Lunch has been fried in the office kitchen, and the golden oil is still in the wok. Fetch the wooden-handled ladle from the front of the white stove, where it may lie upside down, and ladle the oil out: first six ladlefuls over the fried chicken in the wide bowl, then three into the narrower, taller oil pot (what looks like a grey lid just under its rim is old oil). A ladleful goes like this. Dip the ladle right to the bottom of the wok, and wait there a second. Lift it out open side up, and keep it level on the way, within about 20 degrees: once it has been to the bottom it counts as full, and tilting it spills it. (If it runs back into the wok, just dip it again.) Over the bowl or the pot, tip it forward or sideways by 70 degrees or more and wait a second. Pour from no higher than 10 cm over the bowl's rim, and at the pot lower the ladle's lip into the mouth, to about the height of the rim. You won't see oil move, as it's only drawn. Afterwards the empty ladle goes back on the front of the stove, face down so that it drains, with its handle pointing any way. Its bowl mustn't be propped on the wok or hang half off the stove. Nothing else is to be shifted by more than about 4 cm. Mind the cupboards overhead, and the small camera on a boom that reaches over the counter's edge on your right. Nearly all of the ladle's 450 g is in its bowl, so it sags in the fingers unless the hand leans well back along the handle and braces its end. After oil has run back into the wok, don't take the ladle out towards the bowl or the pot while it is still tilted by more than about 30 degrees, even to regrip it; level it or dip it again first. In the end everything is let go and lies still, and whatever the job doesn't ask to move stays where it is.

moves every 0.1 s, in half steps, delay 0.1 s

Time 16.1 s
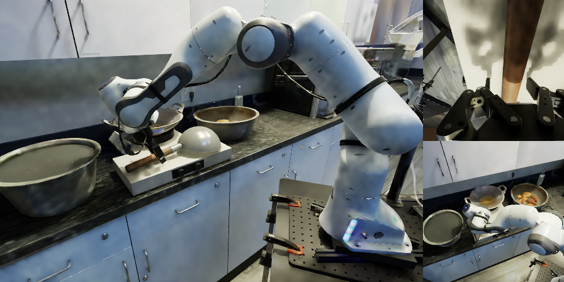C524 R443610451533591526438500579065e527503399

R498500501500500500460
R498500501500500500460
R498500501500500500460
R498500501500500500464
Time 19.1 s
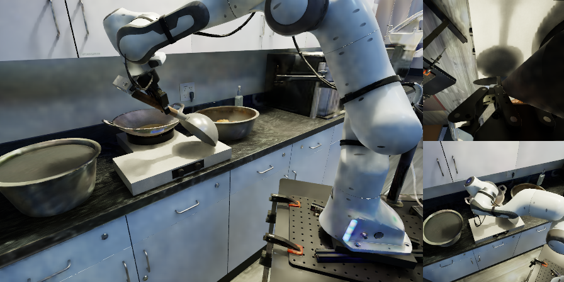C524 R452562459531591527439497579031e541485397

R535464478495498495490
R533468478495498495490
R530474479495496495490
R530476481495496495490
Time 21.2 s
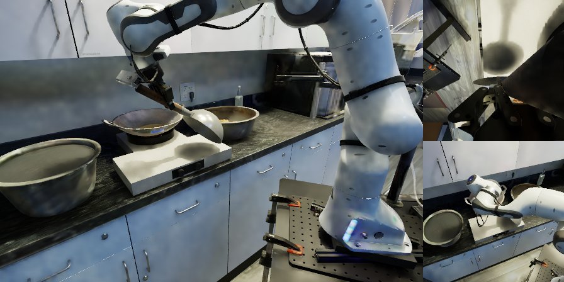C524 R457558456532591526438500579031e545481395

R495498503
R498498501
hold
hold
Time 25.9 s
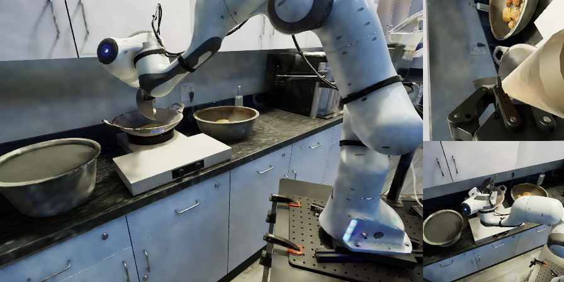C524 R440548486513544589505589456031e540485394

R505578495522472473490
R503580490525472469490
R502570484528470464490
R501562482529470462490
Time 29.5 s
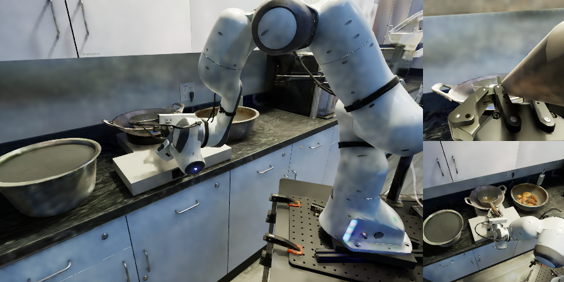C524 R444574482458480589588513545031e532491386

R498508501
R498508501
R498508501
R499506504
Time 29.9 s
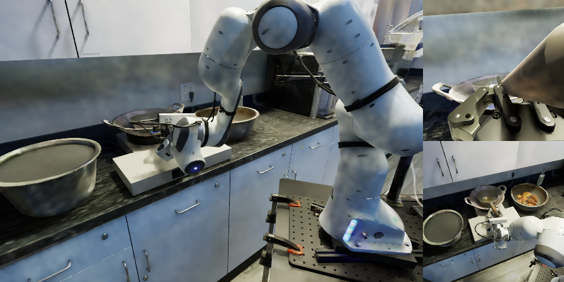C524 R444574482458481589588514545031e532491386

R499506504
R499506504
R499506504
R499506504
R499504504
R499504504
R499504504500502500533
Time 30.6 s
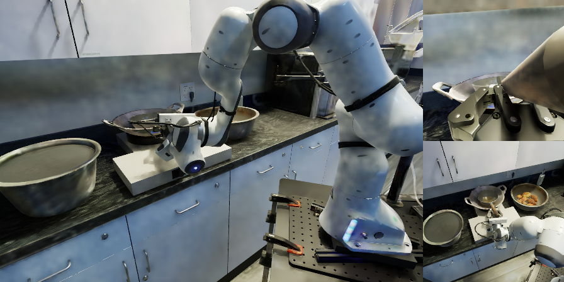C524 R444574482458482589588514545031e532491386

R499502504500502500533
R499502504500502500533
R494488500506500502525
R487480493507498504516
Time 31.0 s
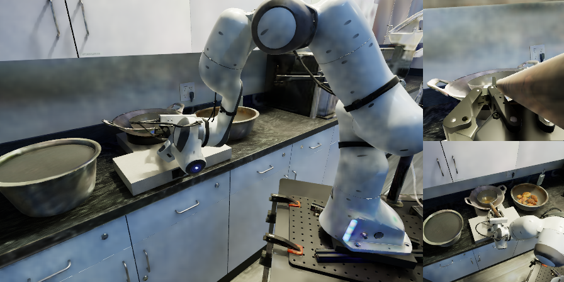C524 R445577483459485590589514543051e532491387

R486480490507498504508
R490482491508498502500
R493486494506498502500
R497490495
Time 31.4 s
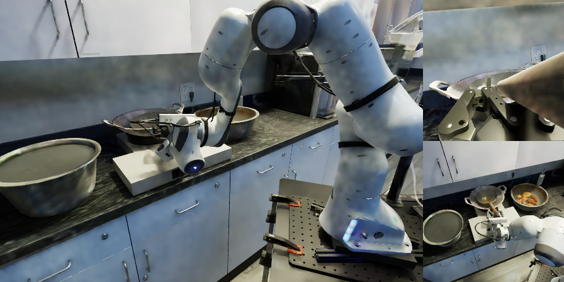C524 R444576483459483590589515544064e532491387

R497494495
R499496498
hold
hold
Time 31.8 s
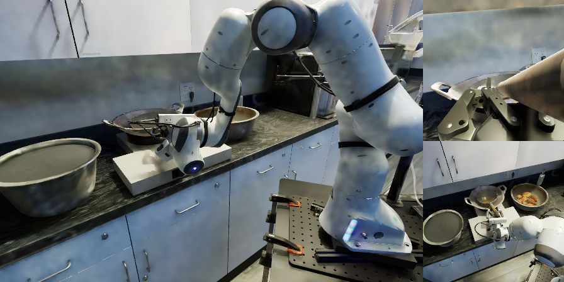C524 R444575482459482589589514544064e532492387

R502500501499502504500
R502500499495504511500
R502504494490508522500
R503510490484514535500
R502514486480518544500
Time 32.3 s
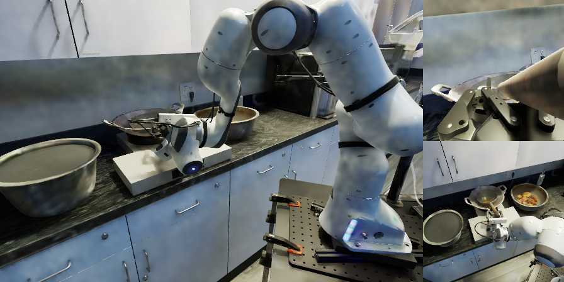C524 R444575482461482590589519542064e531492386

R498518485478520550500
R500516492476520552500
R501514498474520553500
R505512505472520552500
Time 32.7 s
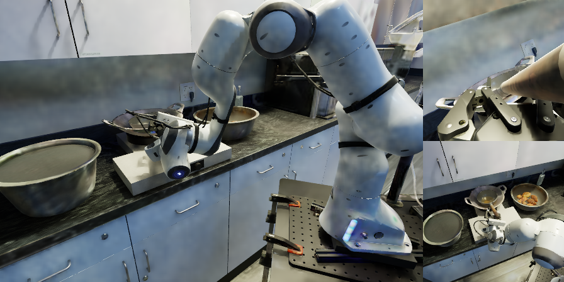C524 R444576479474484595584545531064e529494385

R506512508470522552500
R508514510468522551500
R508516510467522553500
R506516510467522553500
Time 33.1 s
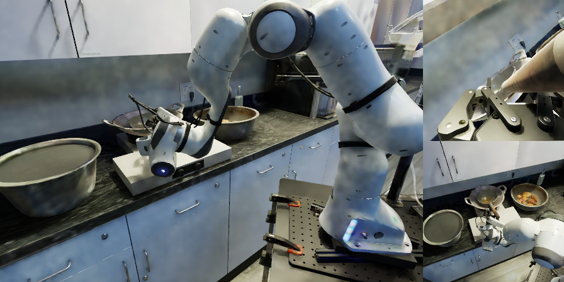C524 R444575479487490599573566516064e529495386

R504518507467522553500
R502518507467522553500
R501518504467522553500
R501518504467522553500
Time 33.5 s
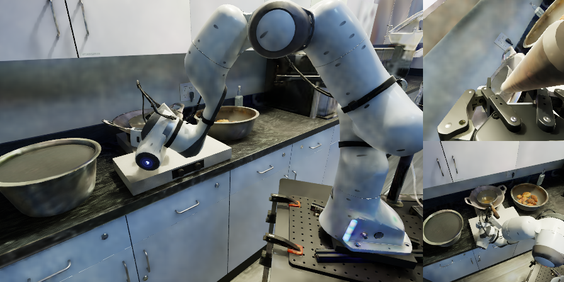C524 R446576479499500600555583500064e529495387

R501516504465524553500
R501516502465524553500
R499512502465522553500
R500510500465522553500
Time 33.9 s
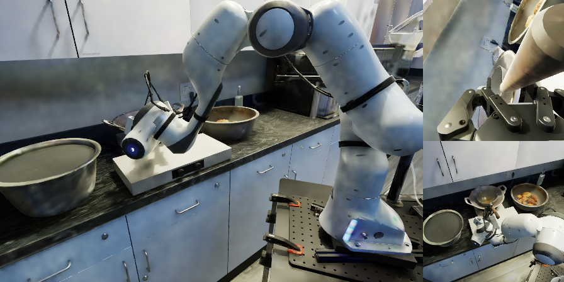C524 R446577480508512599536592486064e530494389

R501510498465522553500
R501510498465520553500
R499510498465520553500
R501510496467518553500
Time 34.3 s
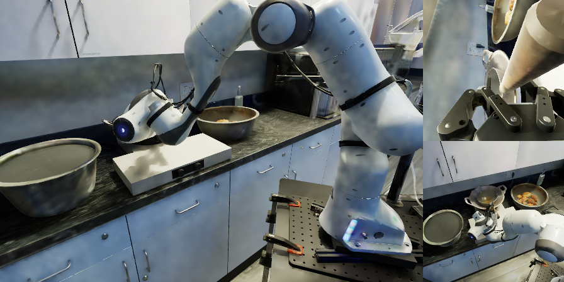C524 R446578480514530594508595469064e532492392

R501508496467518555500
R500508494467518555500
R502506494465518555500
R502506492465518553500
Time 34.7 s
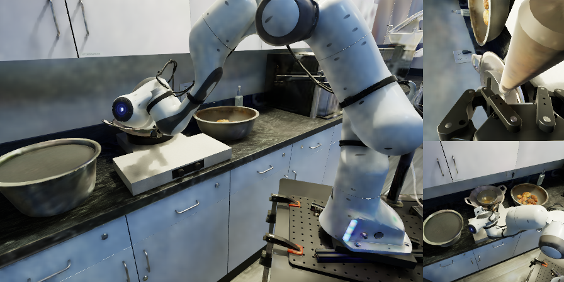C524 R446579481513544589485590458064e535490394

R504506491467518553500
R507508489467518553500
R508510486467520553500
R510508484467520553500
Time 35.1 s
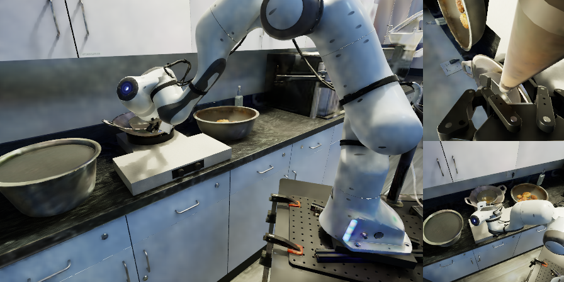C524 R445581482507560580458574448064e540486398

R509506482467520553500
R509506482467518553500
R509504482467518553500
R509504480468518551500
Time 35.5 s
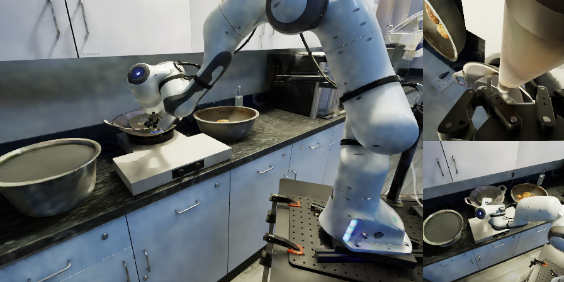C524 R444582482499570572439556444064e543484400

R509502480468520551500
R510500478468520551500
R508498477468520551500
R508496477468518550500
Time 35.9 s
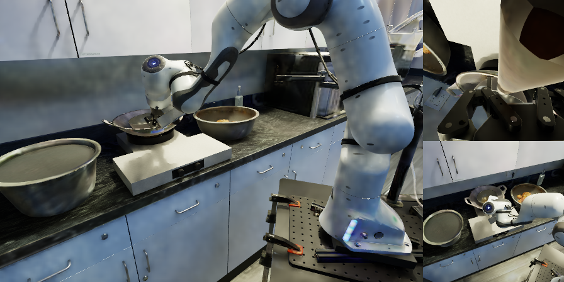C524 R443584482487578562423532444064e548481402

R508496477471518548500
R510494478475516539500
R510492478479514532500
R509492480484510521500
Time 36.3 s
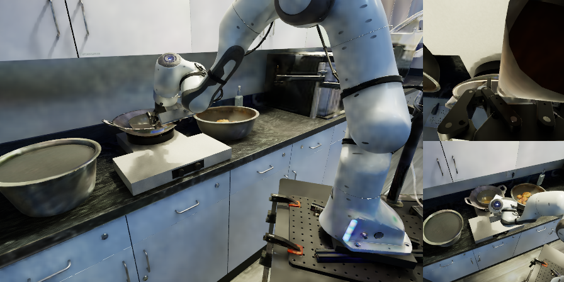C524 R443585481474581553415507448064e551480404

R508490479490506514500
R507490481493504511500
R507490483494502509500
R508490486494502507500
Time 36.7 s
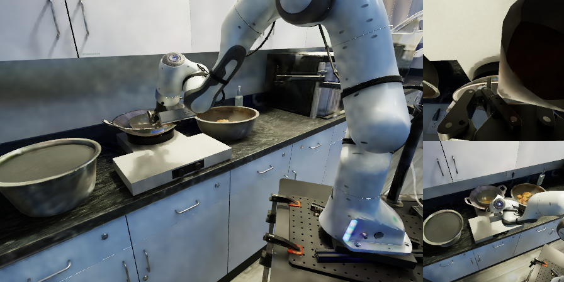C524 R443585480473581552414503450064e552479404

R510488486494502507500
R509490488495502505500
R508492492
R505496495
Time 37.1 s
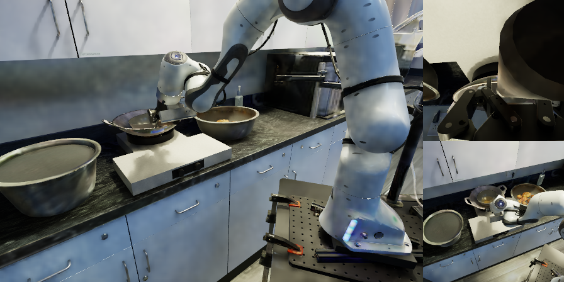C524 R444583479471581551413500450064e553478404

hold
hold
R498504501
R495502503
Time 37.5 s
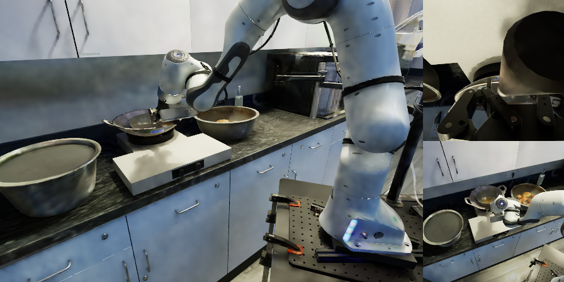C524 R445583478471582550413499451064e554478403

R495502503
R495502503
R497502503
R497502503
R497502503
R497502503
R497502503
R497502503
R497502503
R495502503
R495500503
R495500503
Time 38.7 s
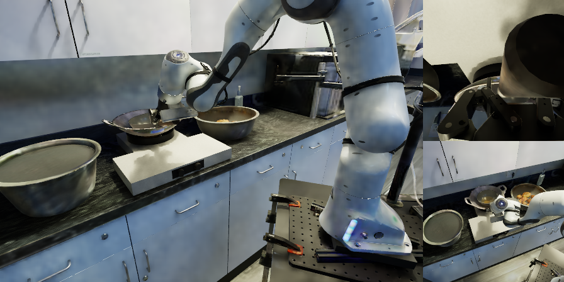C524 R445583478471582550413499450064e554478403

R495498503
hold
hold
hold
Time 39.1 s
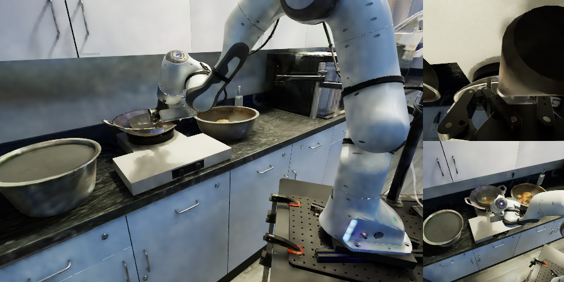C524 R444583478471582550413499450064e554478404

hold
hold
R502500499500500500460
R502500499500500500460
R502500499500500500460
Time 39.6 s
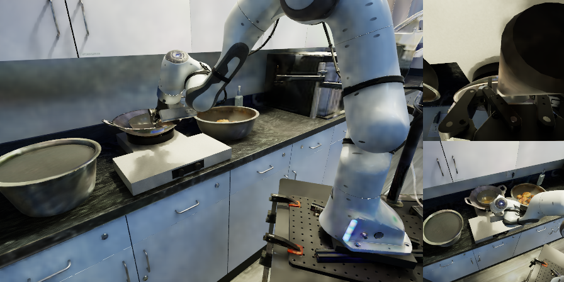C524 R444583479471582550413499450056e554478404

R502500499500500500460
R502500499500500500460
R502500499500500500468
R502500499500500500470
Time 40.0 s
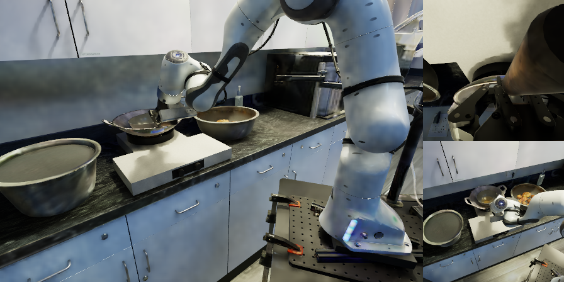C524 R444583479471582550413499450031e554478404

R502500499500500500470
R502500499500500500470
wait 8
R500492500
R500484500501502502490
R499478502
R499470502500502506490
R499464502500504506490
R497458503500504508490
R499454504502504509490
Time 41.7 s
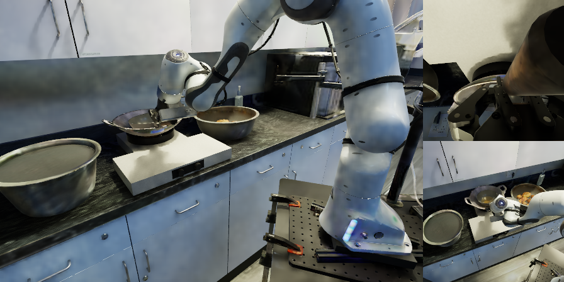C524 R444582479470581550413498451031e554478403

R499452504502502509490
R501454504502502507490
R501456502500504506490
R501458502500504506490
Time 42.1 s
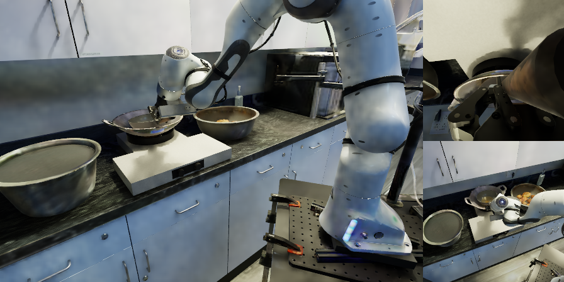C524 R443579479468581550413496451031e555477403

R501458502500502506490
R501458502502502507490
R501458502502502507490
R503444505503502505490
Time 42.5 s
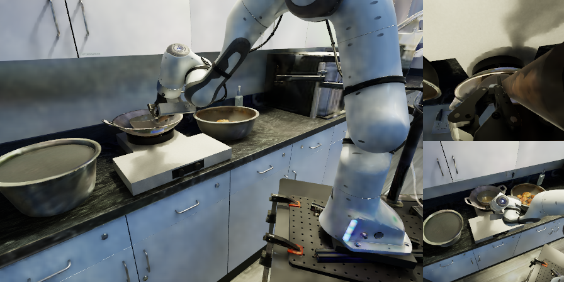C524 R443578479468581550412495452031e556476402

R501428504503502505490
R508396508503502505490
R514372510
R539350518506504502490
